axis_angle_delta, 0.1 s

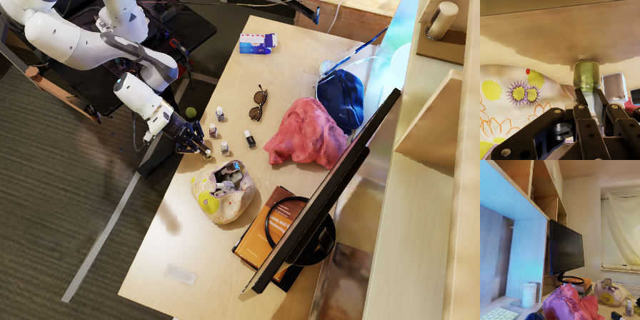R 581 -180 48, 74 21 -64, -26 97 2, 15. Camera 1074 -530 1138, -31 33 -89, 74 67 -1

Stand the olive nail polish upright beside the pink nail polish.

position: 0.4 0.3 -1.0; rotation: -0.16 -0.82 0.55 1.8; gripper: 0.0
